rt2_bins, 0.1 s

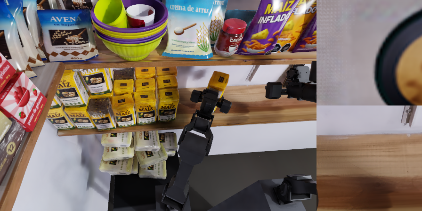R 352 -223 288, 78 2 -63, 1 -100 -1, 86. L 451 -14 154, 86 -49 -15, -50 -87 1, 70. Camera -115 294 794, 62 -3 -79, -5 -100 0

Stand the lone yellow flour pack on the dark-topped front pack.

0 128 128 128 128 128 128 0 119 132 138 129 130 128 165
